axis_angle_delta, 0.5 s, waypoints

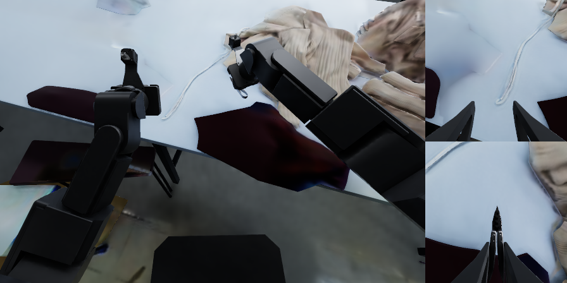R 686 -65 82, 39 18 -90, 44 -90 1, 17. L 588 192 135, 79 -1 -62, -1 -100 0, 46. Base. Camera 220 27 507, 51 -1 -86, -2 -100 0

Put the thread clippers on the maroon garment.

right position: -4.7 -2.1 0.4; rotation: 0.62 -0.28 -0.74 1.4; gripper: 1.2
left position: 0.0 0.0 0.0; gripper: 4.8
base: 0.0 0.0 0.0
